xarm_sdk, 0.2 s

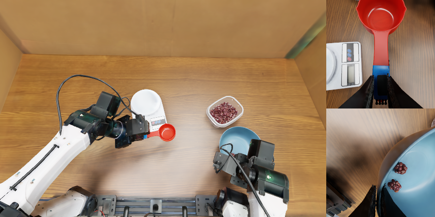R 123 -296 110, 28 -12 -95, 90 -32 31, 4. L 228 60 161, 8 -61 -79, -99 -13 1, 19. Camera 13 -18 799, 46 -1 -89, 0 -100 1
right.set_servo_cartesian([123.5, -296.4, 109.6, 162.2, 1.0, 69.9])
right.set_gripper_position(38)
left.set_servo_cartesian([227.5, 60.1, 161.3, 179.6, -37.6, -82.3])
left.set_gripper_position(173)

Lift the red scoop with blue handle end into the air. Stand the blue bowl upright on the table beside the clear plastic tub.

right.set_servo_cartesian([124.7, -293.0, 79.8, 163.8, -0.1, 71.0])
right.set_gripper_position(0)
left.set_servo_cartesian([225.7, 55.9, 163.0, 179.2, -39.1, -83.6])
left.set_gripper_position(146)
